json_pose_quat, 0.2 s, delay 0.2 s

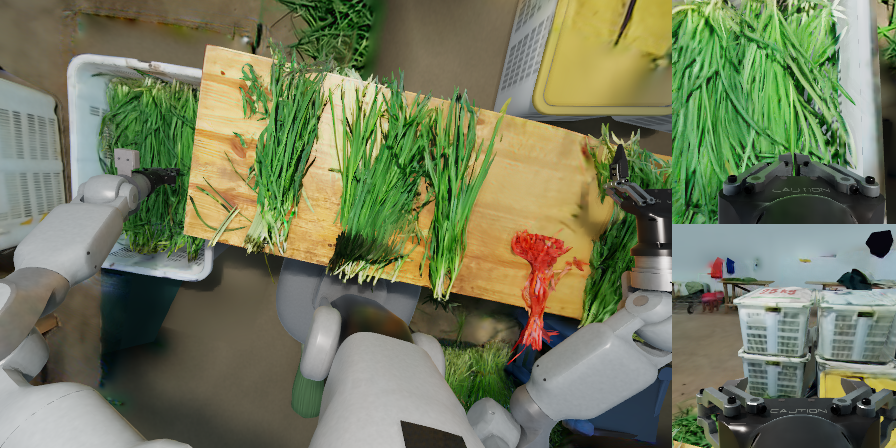R 541 -318 206, 92 28 -26, 29 -96 2, 101. L 200 656 -196, 19 6 -98, 15 -99 -3, 4. Camera 345 174 723, -18 -4 -98, 29 -96 -1
{"right": {"position": [0.541, -0.318, 0.206], "rotation": [0.084, -0.784, -0.122, -0.602], "gripper": 0.101}, "left": {"position": [0.200, 0.656, -0.196], "rotation": [0.023, -0.992, -0.074, -0.095], "gripper": 0.004}}

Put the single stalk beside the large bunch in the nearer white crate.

{"left": {"position": [0.195, 0.665, -0.221], "rotation": [0.027, -0.991, -0.085, -0.096], "gripper": 0.003}}
